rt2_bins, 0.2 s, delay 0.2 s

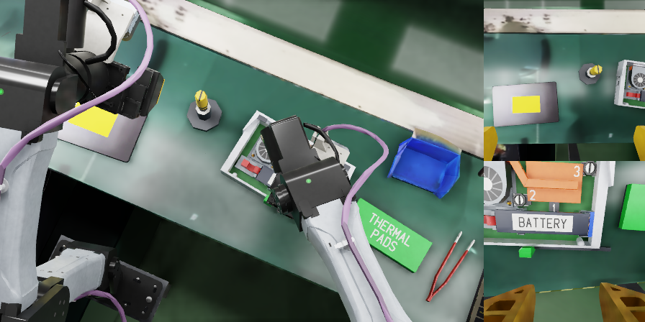R 241 -33 140, 14 -3 -99, -8 -100 2, 41. L 273 271 319, 49 -1 -87, 0 -100 1, 93. Camera 57 -7 1064, 22 9 -97, 39 -92 0

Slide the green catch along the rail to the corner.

0 127 139 117 130 131 126 145 128 128 128 128 128 128 0
